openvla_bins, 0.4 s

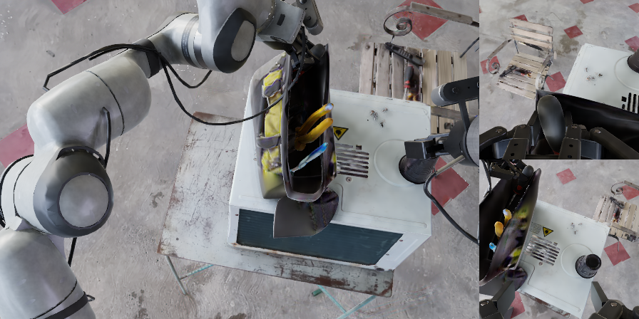R 335 -32 915, -12 -4 99, 97 -21 11, 88. L 158 -231 1157, 61 22 76, 19 90 -41, 32. Camera 1438, 0 -41 -91

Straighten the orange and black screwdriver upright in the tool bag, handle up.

128 128 128 128 128 128 255 122 122 108 130 176 111 0
